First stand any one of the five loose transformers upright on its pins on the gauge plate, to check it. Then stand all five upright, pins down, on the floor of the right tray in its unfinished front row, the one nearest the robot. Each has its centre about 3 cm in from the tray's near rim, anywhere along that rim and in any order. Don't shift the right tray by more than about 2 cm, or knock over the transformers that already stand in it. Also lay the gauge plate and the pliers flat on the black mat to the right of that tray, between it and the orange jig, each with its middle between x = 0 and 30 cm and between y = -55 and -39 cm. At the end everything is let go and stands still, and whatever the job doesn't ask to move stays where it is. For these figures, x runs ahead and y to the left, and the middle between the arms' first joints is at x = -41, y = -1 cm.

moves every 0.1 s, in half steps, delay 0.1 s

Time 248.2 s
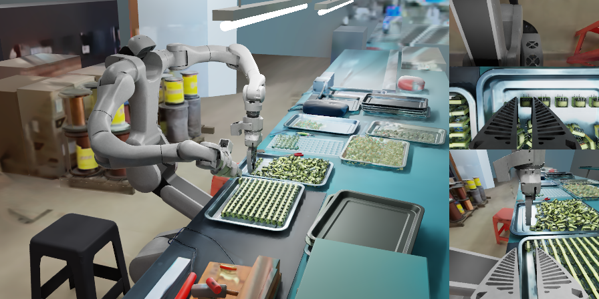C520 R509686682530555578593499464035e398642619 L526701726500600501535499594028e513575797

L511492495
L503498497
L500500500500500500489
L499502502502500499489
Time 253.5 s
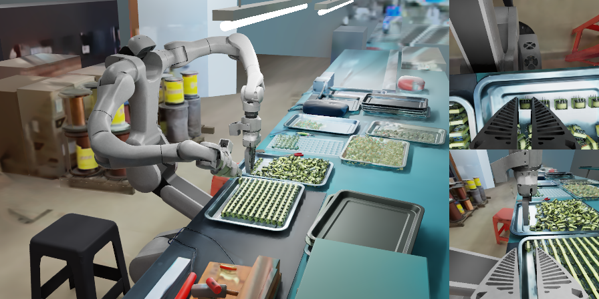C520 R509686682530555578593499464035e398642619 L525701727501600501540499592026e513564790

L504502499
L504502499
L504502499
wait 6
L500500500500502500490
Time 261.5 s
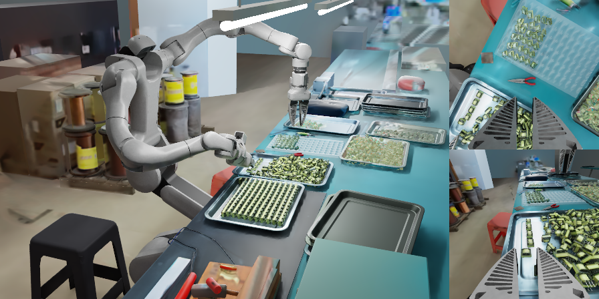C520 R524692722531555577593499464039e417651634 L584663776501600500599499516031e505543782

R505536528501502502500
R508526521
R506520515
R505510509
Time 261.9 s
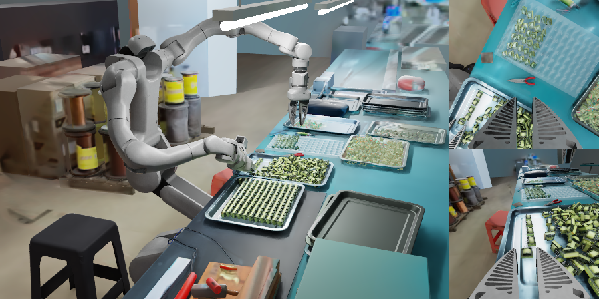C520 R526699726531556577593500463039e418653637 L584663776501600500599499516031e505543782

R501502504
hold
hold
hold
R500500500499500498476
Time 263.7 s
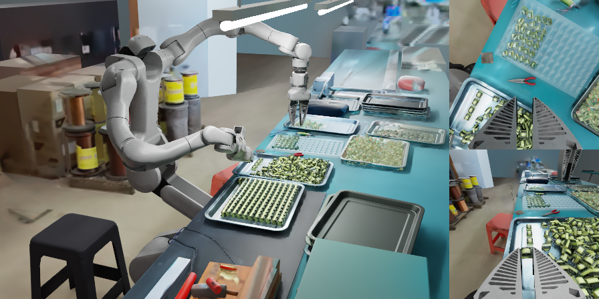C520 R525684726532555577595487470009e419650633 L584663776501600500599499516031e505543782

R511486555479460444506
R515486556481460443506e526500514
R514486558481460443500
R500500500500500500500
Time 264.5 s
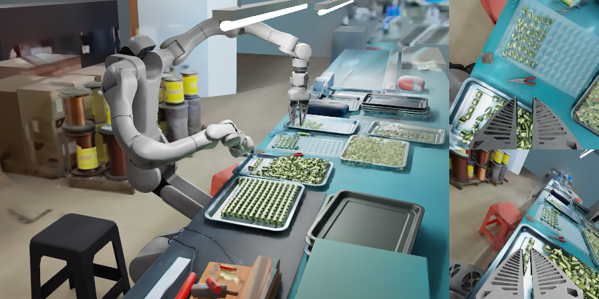C520 R527683736532555578586448501014e423649634 L584663776501600500599499516031e505543782

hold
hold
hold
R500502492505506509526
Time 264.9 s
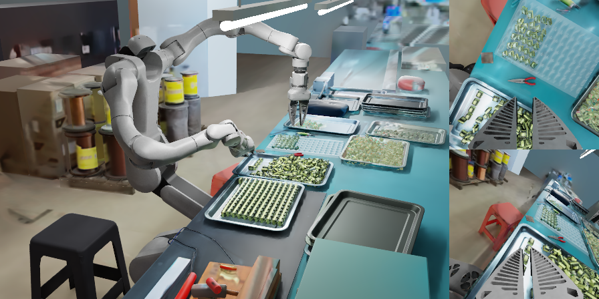C520 R527683736532555578586448502014e423649634 L584663776501600500599499516031e505543782

R497508482507514519526
R494520462514526538515
R489526451520534553500
R488532447518534553500
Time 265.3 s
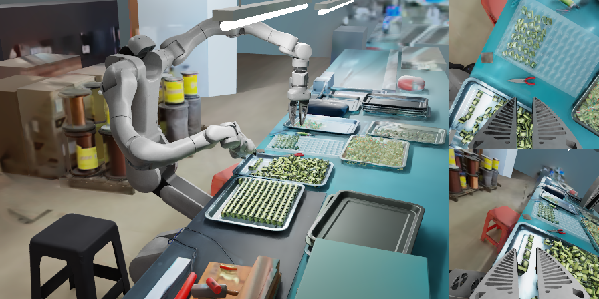C520 R527685730531554578594470483039e421650634 L584663776501600500599499516031e505543782

R487532452517532549500
R491524465513522534500
R494520477508514523500
R497510488503508512500
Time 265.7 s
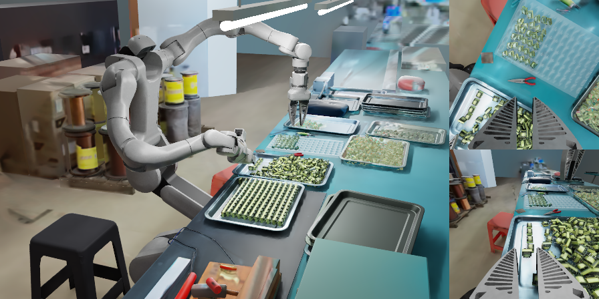C520 R525690723530555578594496466039e418651634 L584663776501600500599499516031e505543782

R498504494
hold
hold
hold
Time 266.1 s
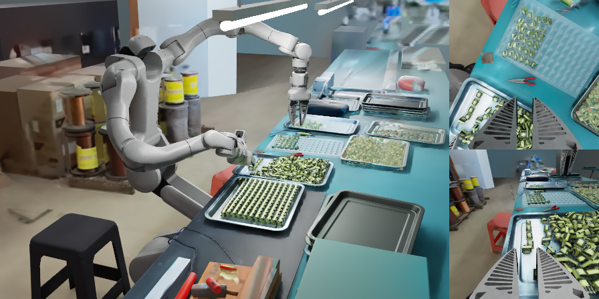C520 R525690722530555578594498465039e418651634 L584663776501600500599499516031e505543782

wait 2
R500498500496492493500
R501496502491486484500
R501494502483470467500
R501492502476458455500
R506488498473452447500
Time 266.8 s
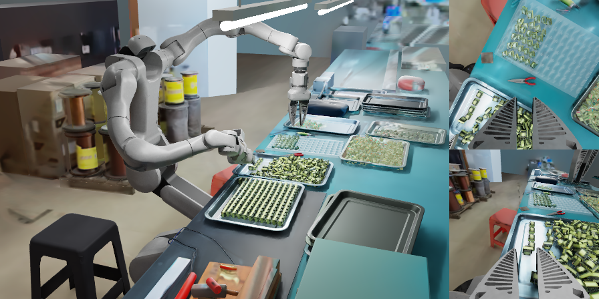C520 R525689723527557577596476484039e420649632 L584663776501600500599499516031e505543782

R506486500471450446500
R504486501471450446500
R504484501471450446500
R502486501471450446500
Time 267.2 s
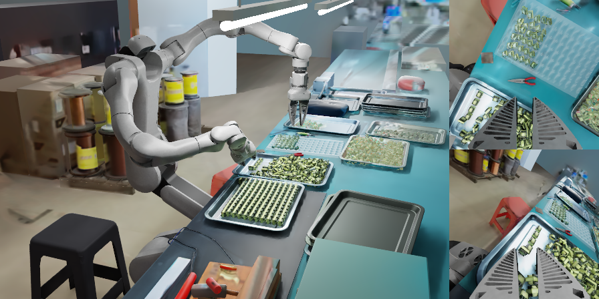C520 R525687724524563574578442524039e427644630 L584663776501600500599499516031e505543782

R503486503471450446500
R503486503473450445500
R503486503473448445500
R501492504472444448500
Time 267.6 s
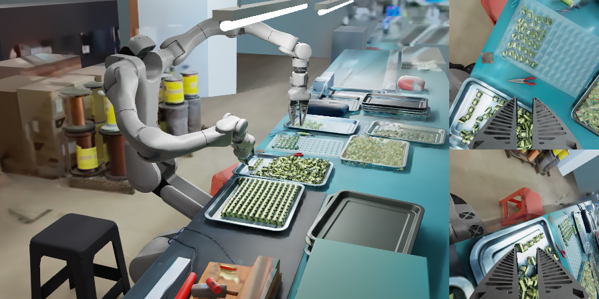C520 R526685724524567570543428555039e433640629 L584663776501600500599499516031e505543782

R501496504474442451500
R503500503475440453500
R501504504476440455500
R498504507476438457500
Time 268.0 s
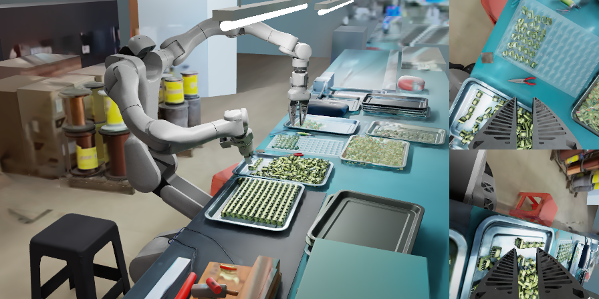C520 R526685725521572566491434575039e442635631 L584663776501600500599499516031e505543782

R497502505476438457500
R498500507475438459500e541460508
R494502510475436459500e533446485
R504496501476436455500
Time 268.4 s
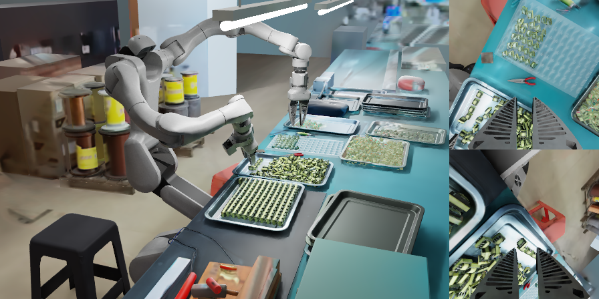C520 R525687726516577562442457569039e450629634 L584663776501600500599499516031e505543782

R508492500475436453500
R506492500478444458500e512432461
R511488501482454463500e510440468
R517488495488470472500
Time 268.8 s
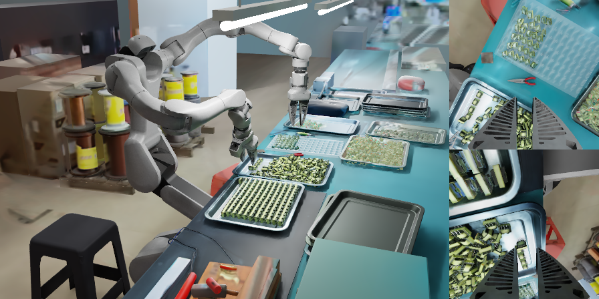C520 R524689727515583554409490539039e454618628 L584663776501600500599499516031e505543782

R508492498493480483500
R505500495496492493500
R505500497
R503500497
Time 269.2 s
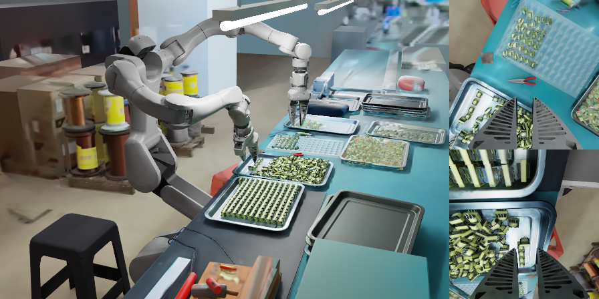C520 R524688727516583554405497532039e454614626 L584663776501600500599499516031e505543782

R503500497
R503502495
R503502495
R503502497
R501502498
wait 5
R501516502
R501530504
R500540508500500500500
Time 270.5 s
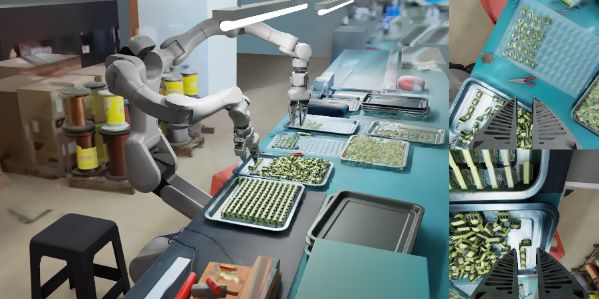C520 R525691726517583553405499532039e454615627 L584663776501600500599499516031e505543782

R499542511
R499532513
R501522512
R503516512
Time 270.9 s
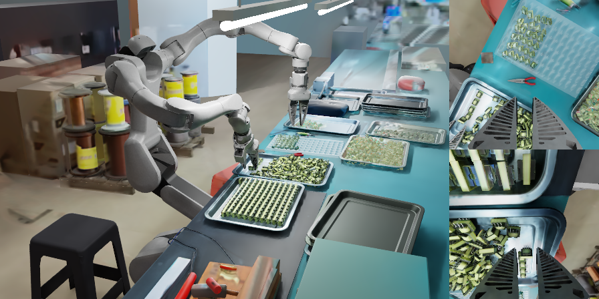C520 R525697728517583552405499532039e454618628 L584663776501600500599499516031e505543782

R501514510
R500508508
R499504504
hold
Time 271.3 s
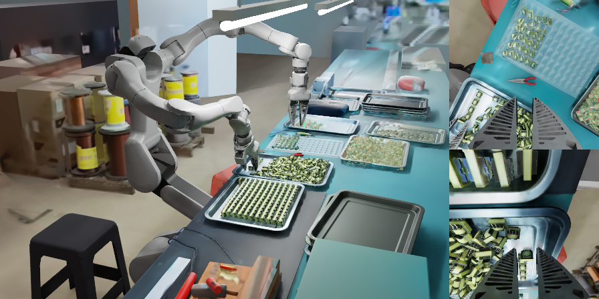C520 R526699729517583553405499532039e454619629 L584663776501600500599499516030e505543782

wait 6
R502502506
R503502510
R502502508
hold
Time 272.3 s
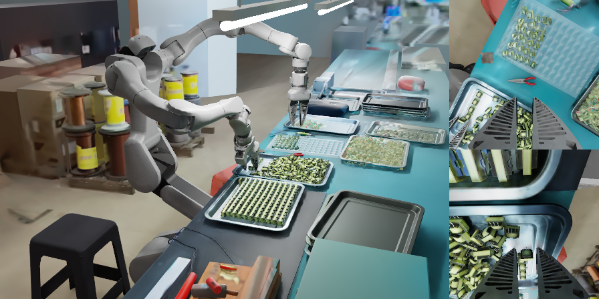C520 R526699730517583553405499532039e454619630 L584663776501600500599499516030e505543782

R500500500499500498476
R500500500499500498476
R498500501500500500489
R500500500500500500493
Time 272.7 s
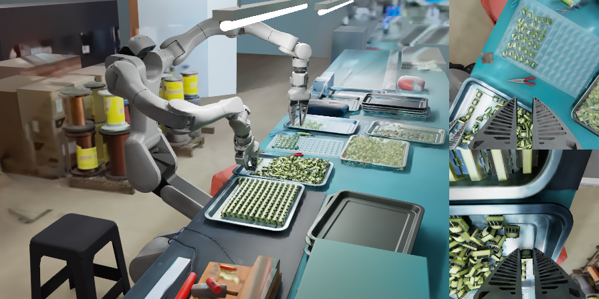C520 R526699730517583553405499532023e454619630 L584663776501600500599499516030e505543782

R500500500500500500493
R500500500500500500493
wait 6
R499480498
R498462499
R500436500
R502424499
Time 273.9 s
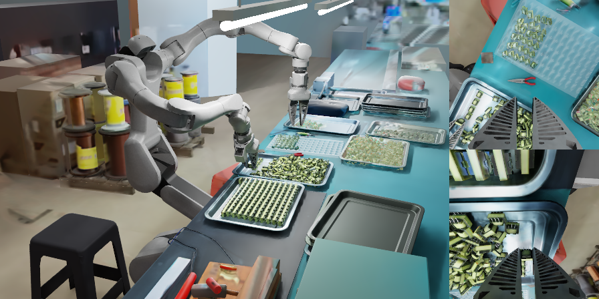C520 R526693730517583553405499532023e456618631 L584663776501600500599499516030e505543782

R511436532500504500490
R516454566500508500490
R520478604502510499490
R521496625504512499490
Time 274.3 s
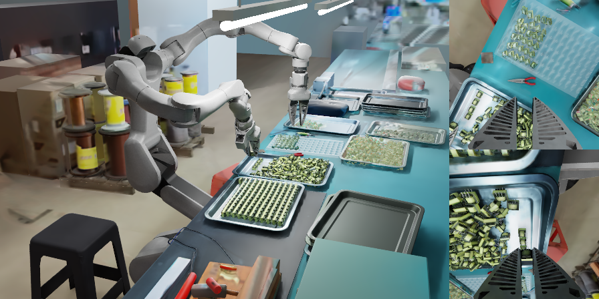C520 R530684740521583552407500538023e461616639 L584663776501600500599499516030e505543782

R518504636504514499490e536518612
R514504639504514501490e531506616
R524498634504512499490
R523494639504512499490
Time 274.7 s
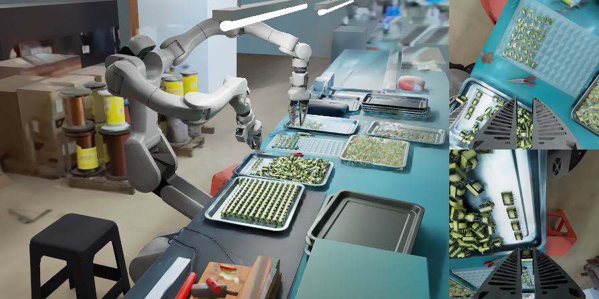C520 R536685765527582550412500547023e467619662 L584663776501600500599499516030e505543782

R519494640504512501490
R515496641504512501490e499476629
R514510616506510498490e492476602
R515522589503508497490
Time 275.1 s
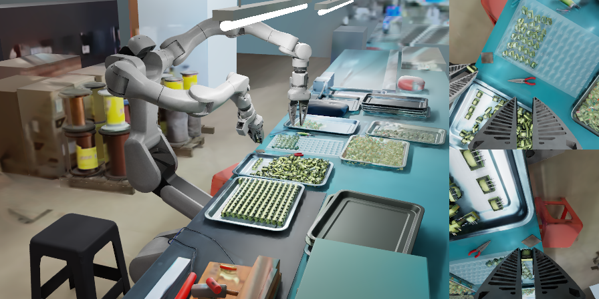C520 R540687790532581550416499555023e467618684 L584663776501600500599499516030e505543782

R511528549
R500528525
R500516506
R499504504
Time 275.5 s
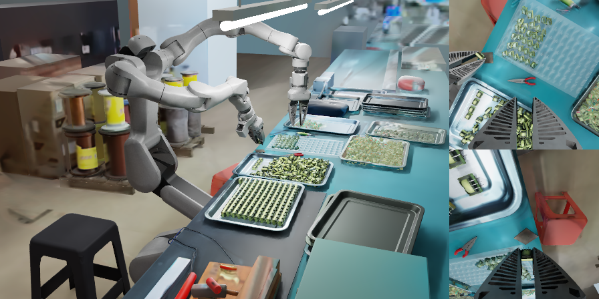C520 R541692796533581549418499557023e465617693 L584663776501600500599499516030e505543782

hold
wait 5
R499518496
R498534494
R498536494
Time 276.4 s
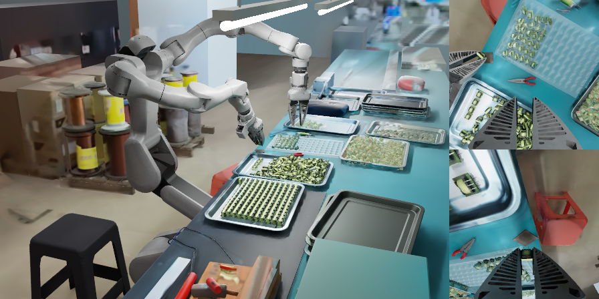C520 R541695796533580549418499557023e464618693 L584663776501600500599499516030e505543782

R499528496
R499514498500500500520
R499506498500500500520
R502502499500502500515
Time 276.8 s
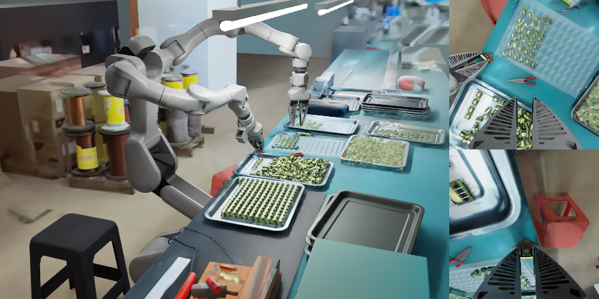C520 R541698795533580549418499557039e464620692 L584663776501600500599499516030e505543782

hold
hold
hold
hold
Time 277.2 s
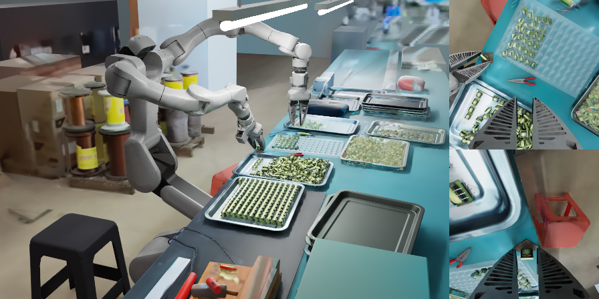C520 R541699795534580549418499557041e463620692 L584663776501600500599499516030e505543782

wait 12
R498500501
R496500501
R496502501500498500473
R498502499500498500473
R501500498500500500488
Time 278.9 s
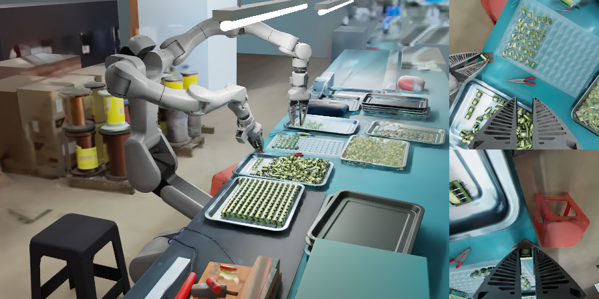C520 R541699796533580549418499557023e463620692 L584663776501600500599499516030e505543782

R501500498500500500492
R502500499500500500492
R502500499500500500492
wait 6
R500480500
R500460500
